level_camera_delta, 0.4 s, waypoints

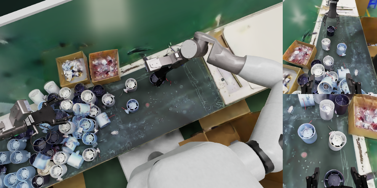R 46 872 292, -57 81 -16, -34 -5 94, 70. L -286 738 122, 75 50 43, 50 0 -86, 70. Camera 983, 0 97 23, 100 0 0

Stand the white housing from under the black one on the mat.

R355518423497535490501 L500500500500500500501
